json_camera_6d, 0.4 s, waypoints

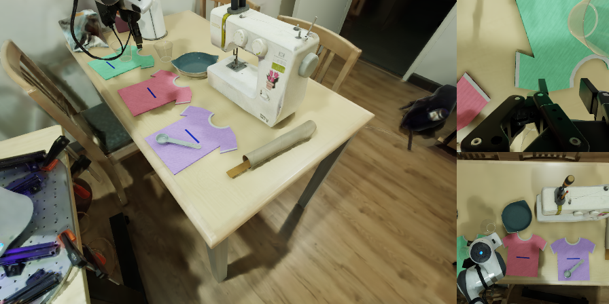R -386 -469 941, -14 39 91, -42 -86 30, 40. Camera 552, 1 -62 -78
{"arm": {"position": [-0.386, -0.469, 0.941], "rotation": [-0.895, 0.340, -0.288, -0.421, -0.856, 0.301], "gripper": 0.040}}

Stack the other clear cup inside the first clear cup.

{"arm": {"position": [-0.464, -0.465, 0.941], "rotation": [-0.907, 0.320, -0.272, -0.395, -0.871, 0.292], "gripper": 0.040}}
